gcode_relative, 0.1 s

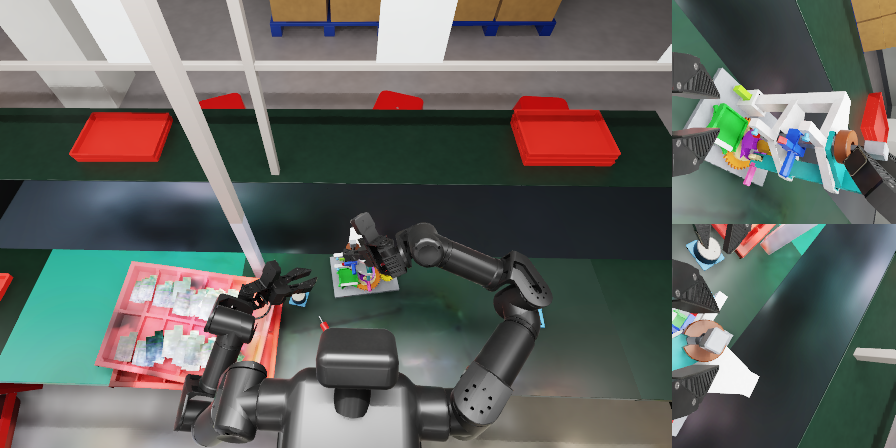R 478 -6 281, 50 39 -77, 63 -78 1, 51. L 422 138 172, 54 -65 -54, -77 -64 0, 28. Camera -89 12 1319, 53 3 -85, 3 -100 -2

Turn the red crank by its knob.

T1 G91 G1 X-7.4 Y-8.1 Z9.1 A-0.4 B0.4 C1.0 S51.9
T2 G91 G1 X0.0 Y0.0 Z0.0 A0.0 B0.0 C0.0 S28.6
